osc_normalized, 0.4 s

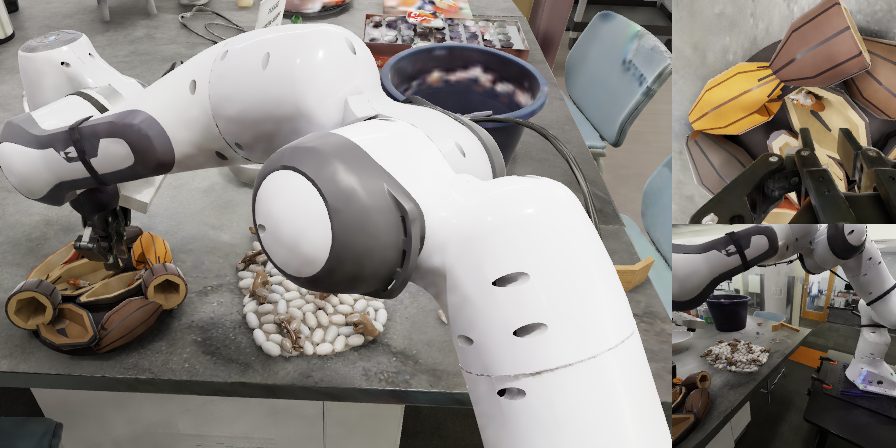R 529 522 90, 1 1 -100, -99 13 -1, 26. Camera -124 199 717, 76 -1 -65, 0 -100 1

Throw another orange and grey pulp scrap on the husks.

[0.062, -0.490, 0.173, 0.014, -0.005, -0.058, 0.39]
